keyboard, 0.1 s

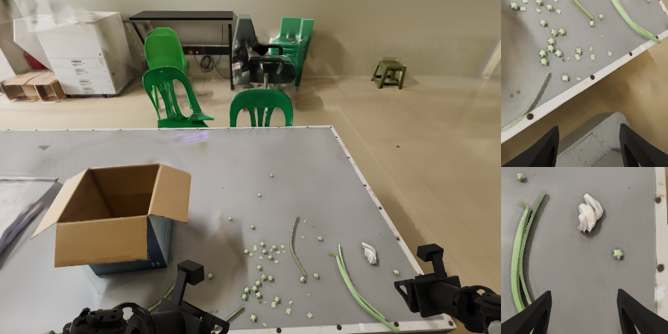R 391 597 293, -12 74 67, 98 -1 18, 56. L -64 508 174, 60 71 37, 77 -39 -50, 49. Base. Camera 693, 0 63 78, 100 -1 0

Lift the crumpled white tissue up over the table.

B 5 0 0.0
